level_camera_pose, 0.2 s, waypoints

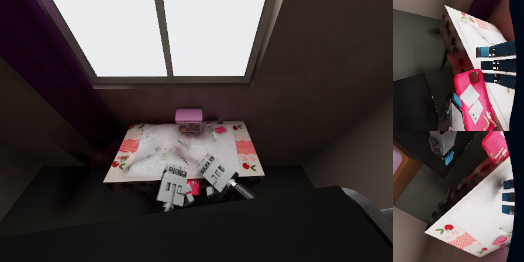R 104 670 237, 45 89 2, 14 -4 -99, 141, tips -103 -34 149, -165 -202 126, -134 -217 126, -104 -235 124. L -104 691 222, -38 92 9, -34 -23 91, 63, tips -101 51 143, -115 141 143, -85 152 141, -46 146 129. Base. Head -8 49. Camera 707, 0 75 66, 100 0 0
R526668309545589502514496401141t500500500i500500500m500500500r500500500 L474673306462592509466477591063t500500500i500500500m500500500r500500500 B500500500 E500500

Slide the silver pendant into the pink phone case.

R525668308545589502514496401142 L474673306462592509466477591060
